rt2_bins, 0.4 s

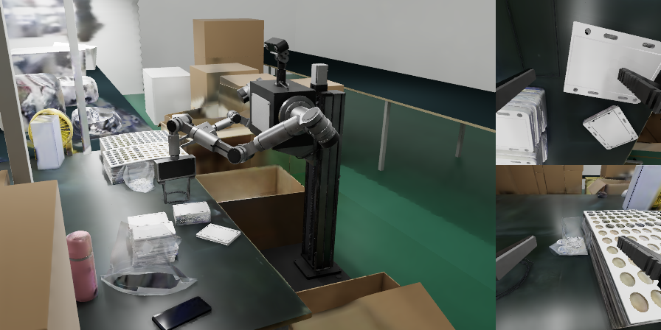R 446 -399 193, 94 0 -33, 1 -100 1, 92. L 553 53 99, 0 0 -100, -99 -14 0, 92. Base. Camera 825 1760 868, -30 -89 -34, -95 32 0

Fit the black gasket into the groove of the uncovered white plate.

0 128 128 128 128 128 128 0 128 128 128 128 128 128 0 143 123 128
